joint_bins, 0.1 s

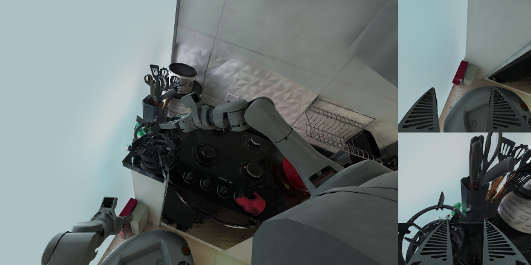R joints -55 -54 2 -130 62 -59 -4, 558 -182 174, 66 39 -64, 51 -86 0, 73. L joints 74 4 19 -107 5 58 -1, 349 80 -183, 40 -14 -90, -34 -94 0, 119. Base. Head -26 48. Camera 59 -1 662, 58 -42 -70, -38 -90 22

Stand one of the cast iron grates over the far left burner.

126 128 132 129 128 129 130 116 128 128 128 128 128 128 128 253 128 128 128 128 128
